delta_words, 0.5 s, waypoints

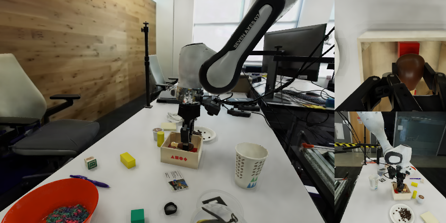R 76 334 581, 0 100 -1, -29 -1 -96, 40. Camera 384, 0 33 94, 100 -1 0

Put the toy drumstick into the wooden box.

R right 4 up 1 tipright 1 close 39
